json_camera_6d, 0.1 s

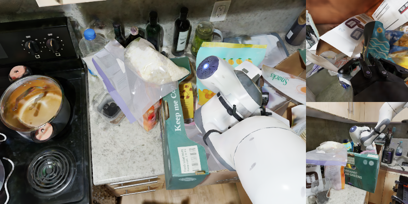R 363 14 877, 66 31 69, -74 9 67, 28. Camera 1011, 1 -44 -90
{"arm": {"position": [0.363, 0.014, 0.877], "rotation": [-0.141, 0.947, -0.290, -0.738, 0.094, 0.668], "gripper": 0.028}}

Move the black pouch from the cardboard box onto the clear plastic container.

{"arm": {"position": [0.363, 0.014, 0.875], "rotation": [-0.142, 0.947, -0.289, -0.737, 0.093, 0.669], "gripper": 0.027}}
